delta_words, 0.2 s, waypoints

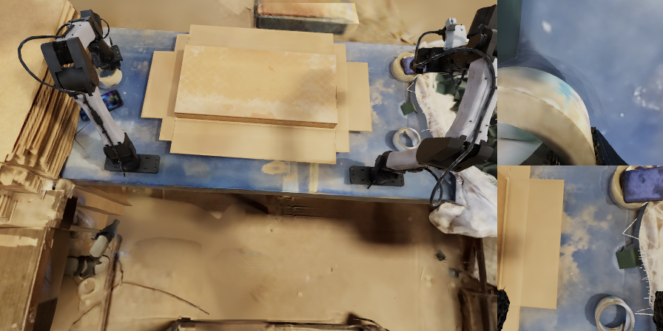R 552 709 529, 0 88 47, 100 1 -3, 94. L -527 978 703, -5 99 11, 93 0 37, 21. Camera 996, 1 96 29, 100 -1 0

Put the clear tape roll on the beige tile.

R right 0 L right 5 up 35 near 8 tipnear 4 ccw 1 tipright 1 close 21
